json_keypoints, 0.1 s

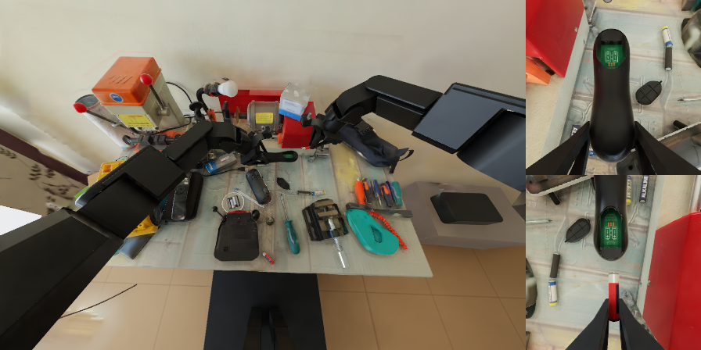R 594 -153 140, -5 36 -93, 99 12 -1, 9. L 572 13 96, 7 -69 -72, -99 -10 0, 42. Base. Camera 216 25 594, 49 -1 -87, 0 -100 1
{"right": {"points": [599.9, -196.4, 251.5, 579.7, -154.7, 139.9, 608.6, -151.3, 139.7]}, "left": {"points": [563.5, 95.5, 182.3, 541.4, 9.4, 96.0, 602.6, 15.7, 96.0]}, "base": [0.0, 0.0, 0.000]}

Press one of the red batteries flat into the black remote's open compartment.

{"right": {"points": [600.0, -196.2, 251.2, 582.6, -154.1, 139.6, 605.7, -151.4, 139.4]}, "left": {"points": [563.1, 95.4, 182.1, 544.2, 9.7, 95.7, 599.3, 15.5, 95.7]}, "base": [1.0, -9.4, -0.013]}
